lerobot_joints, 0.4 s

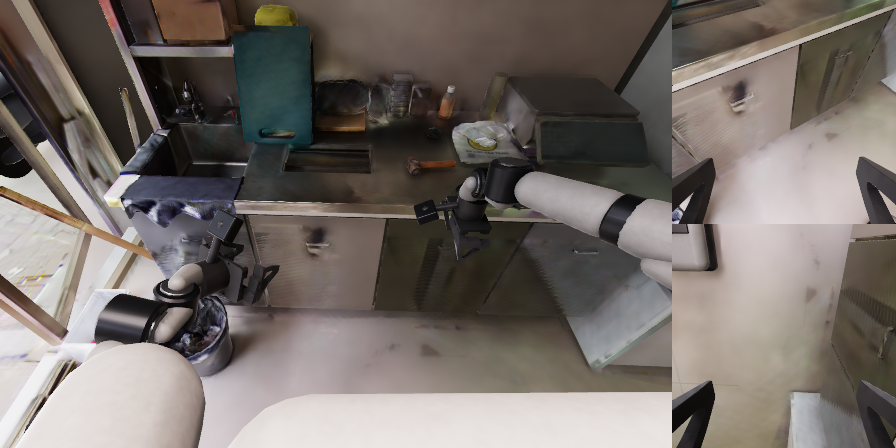R joints -41 37 -50 -82 -26 27 -72, 557 -215 106, 0 0 -100, 100 1 0, 89. L joints 35 44 22 -142 28 34 -30, 459 207 165, 71 -51 -48, -57 -82 3, 89. Torso joints 720. Base. Camera 65 63 660, 70 -1 -71, -1 -100 1
{"right_j1.pos": -41.4, "right_j2.pos": 36.8, "right_j3.pos": -50.3, "right_j4.pos": -81.5, "right_j5.pos": -26.1, "right_j6.pos": 27.5, "right_j7.pos": -72.0, "right_grip.pos": 99, "left_j1.pos": 35.4, "left_j2.pos": 44.3, "left_j3.pos": 22.4, "left_j4.pos": -142.4, "left_j5.pos": 27.9, "left_j6.pos": 34.4, "left_j7.pos": -30.0, "left_grip.pos": 99, "t1.pos": 720.0, "forward.pos": 0.0, "left.pos": 0.0, "turn_left.pos": 0.0}

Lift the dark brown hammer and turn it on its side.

{"right_j1.pos": -41.4, "right_j2.pos": 36.8, "right_j3.pos": -50.3, "right_j4.pos": -81.5, "right_j5.pos": -26.1, "right_j6.pos": 27.5, "right_j7.pos": -72.0, "right_grip.pos": 99, "left_j1.pos": 35.4, "left_j2.pos": 44.3, "left_j3.pos": 22.4, "left_j4.pos": -142.4, "left_j5.pos": 27.9, "left_j6.pos": 34.4, "left_j7.pos": -30.0, "left_grip.pos": 99, "t1.pos": 720.0, "forward.pos": 19.7, "left.pos": -0.9, "turn_left.pos": 0.0}
